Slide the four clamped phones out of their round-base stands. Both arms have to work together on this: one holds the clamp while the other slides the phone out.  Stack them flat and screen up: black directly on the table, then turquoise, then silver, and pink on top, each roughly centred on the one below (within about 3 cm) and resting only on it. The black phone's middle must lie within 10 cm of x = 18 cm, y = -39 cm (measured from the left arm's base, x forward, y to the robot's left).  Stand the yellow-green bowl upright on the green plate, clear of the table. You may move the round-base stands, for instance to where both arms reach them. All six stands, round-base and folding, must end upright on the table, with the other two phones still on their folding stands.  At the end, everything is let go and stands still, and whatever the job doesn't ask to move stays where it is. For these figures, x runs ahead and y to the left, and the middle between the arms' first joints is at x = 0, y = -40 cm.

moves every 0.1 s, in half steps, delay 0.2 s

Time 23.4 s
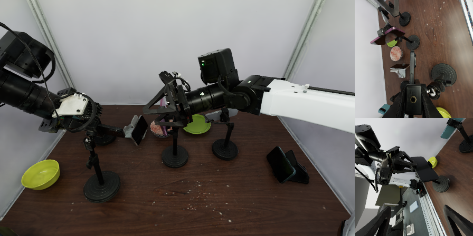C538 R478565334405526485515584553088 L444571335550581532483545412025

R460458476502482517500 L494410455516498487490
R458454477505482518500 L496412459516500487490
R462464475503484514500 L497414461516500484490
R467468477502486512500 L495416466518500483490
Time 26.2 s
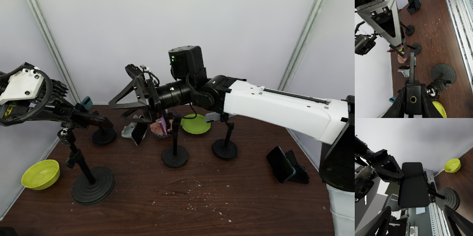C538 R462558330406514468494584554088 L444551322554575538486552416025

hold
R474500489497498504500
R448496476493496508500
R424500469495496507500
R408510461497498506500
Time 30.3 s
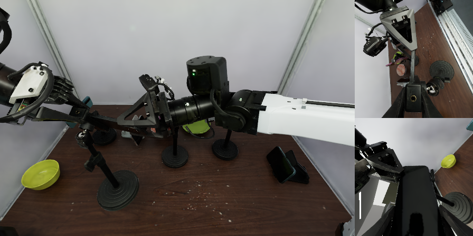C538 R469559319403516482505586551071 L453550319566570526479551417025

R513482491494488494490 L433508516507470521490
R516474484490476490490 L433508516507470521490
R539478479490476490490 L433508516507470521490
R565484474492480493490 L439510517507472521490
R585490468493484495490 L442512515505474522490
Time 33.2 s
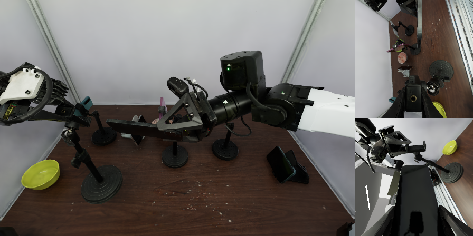C538 R489558313406519471503588547071 L444551322554575537486552416025

R496500502
R496502502
R496506502
R496508502
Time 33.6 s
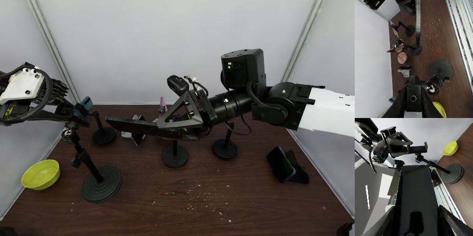C538 R489557313406518471503588547071 L444551321554575538486552416025

R496506502
R496506502
R496506502
R496506502
R503536505510500497490 L492510515501492502490
R507566508520500496490 L485518531501484502490
R512592509529498495490 L479524545501478502490
R516614509535498493490 L476528556501472502490
R518610513538498495490 L473526563501470502490
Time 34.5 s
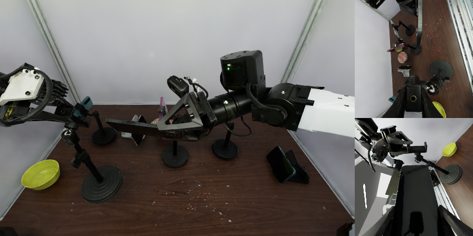C538 R489560313406520471503586551071 L443552322554575539488552416025

R519598515543498499490 L475526563503470501490
R520594516546498500490 L474524562504470498490
R520592516548496501490 L474526564504470498490
R519586515548496501490 L473524563504470498490
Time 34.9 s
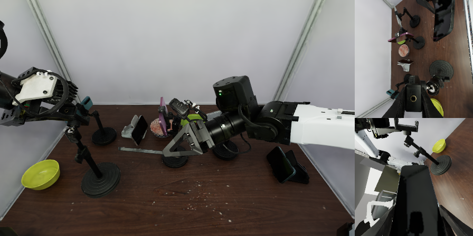C538 R491577314408530473507578563071 L439556329547576544498551414025

R520588516549496503490 L471520564504470500490
R520592516548496501490 L471522564504470500490
R520590516547496502490 L473524563504470500490
R519590519546496500490 L470528566503470501490
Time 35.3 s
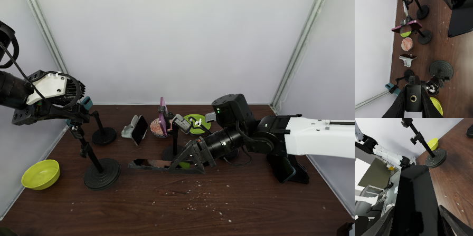C538 R494591315410537478508564576071 L436560336542576550509551415025

R518594520547494499490 L468530567503468501490
R518596520545494498490 L468530567503468501490
R519600519545494498490 L469532569503468501490
R520600516546496498490 L468534567503468501490
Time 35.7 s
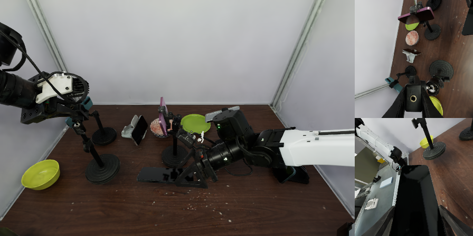C538 R497604316411543483507548588071 L432564343535576555520552417025

R518592517545496498490 L467532566503468501490
R518590517545496498490 L468534563504466503490
R516590516546494498490 L470536557504466503490
R515584515545494498490 L471536552504468503490
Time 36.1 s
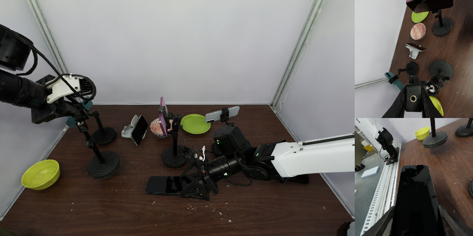C538 R500619318414549490506531595071 L429568350528576559530551420025

R513576511540494499490 L476538540503474501490
R509562509535494501490 L480534531503482501490
R506550506530496502490 L484532525504486503490
R505542504524496503490 L485524519505490502490
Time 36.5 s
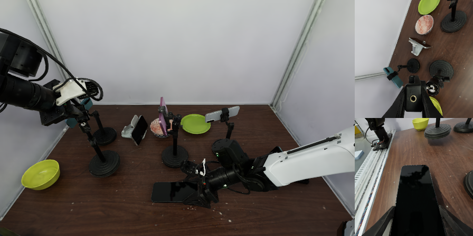C538 R503632320416554497505514599071 L426574354521576561539551423025

R504528500518496504490 L484514518505490502490
R504524495514496504490 L486510517507492501490
R504522491509496504490 L487508514507492501490
R504526491504498503490 L486510512507492501490
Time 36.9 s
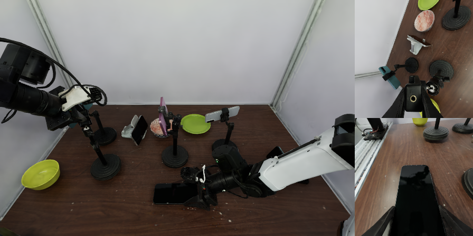C538 R503638322416555501504503600071 L426579355519577561540550423025

R505530488 L485512510507494501490
R507530487 L484510509508494502490
R507528487 L485508510508494502490
R507522487 L485506510506494503490
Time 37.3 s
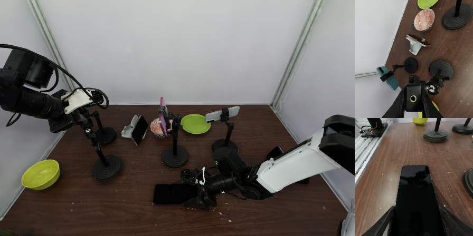C538 R503640322416554502503501600071 L426582356519577561541550424025

R507516487 L486506512505494504490
R508514485 L486506512505494504490
R509514484 L486506512505494504490
R509514484 L486506512505494504490
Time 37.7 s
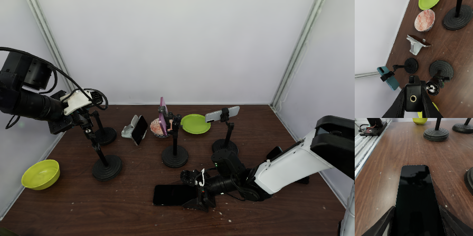C538 R503642322416553503503501600071 L426582355520576562541551424025

R508512486 L486506512505494504490
R505512488 L487506509504496503490
R504510491 L487506509502496504490
R505510493 L488506507
